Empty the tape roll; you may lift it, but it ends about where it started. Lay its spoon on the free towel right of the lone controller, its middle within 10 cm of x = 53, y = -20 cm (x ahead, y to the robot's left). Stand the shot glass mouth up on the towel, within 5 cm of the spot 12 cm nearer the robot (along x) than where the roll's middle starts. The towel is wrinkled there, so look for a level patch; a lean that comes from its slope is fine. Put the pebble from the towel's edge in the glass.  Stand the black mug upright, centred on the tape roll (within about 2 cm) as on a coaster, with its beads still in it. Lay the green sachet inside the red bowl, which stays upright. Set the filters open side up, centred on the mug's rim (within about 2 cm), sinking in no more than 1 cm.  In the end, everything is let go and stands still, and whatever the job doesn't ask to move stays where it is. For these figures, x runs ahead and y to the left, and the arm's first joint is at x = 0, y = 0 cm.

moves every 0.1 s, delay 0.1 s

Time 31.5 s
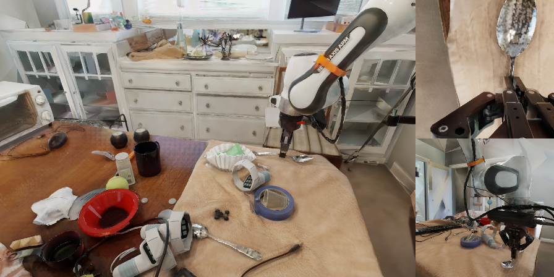C530 R567620423498600501464500407007e620474356

R494505508
R495504505
R496503502
R497501499
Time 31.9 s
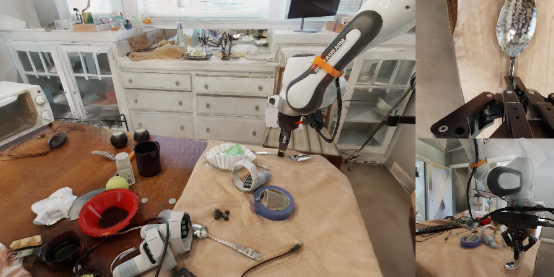C530 R566621425497600501465500406007e619476357

R498500498
R499500497
R500500497
R501501498
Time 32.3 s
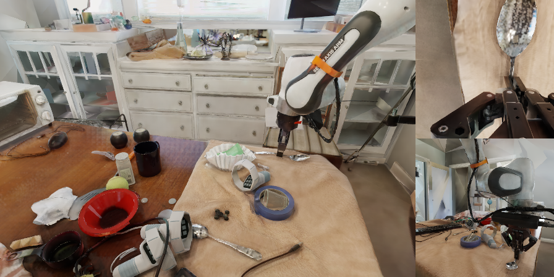C530 R565621426497600501466500406007e619476358

R501501498
R501500498
R501500498
R501500498
R501500498
R501500498
R501500498
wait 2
R501500499500501501540
R501500500500501501540
R501500500500500500538
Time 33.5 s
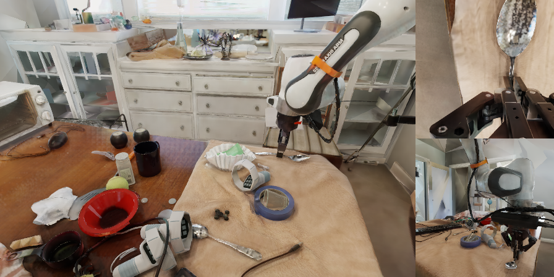C530 R565621425497600500465499406014e619476358

R502499501500500500528
R501498501501500500518
R501498501501500500508
R501498501
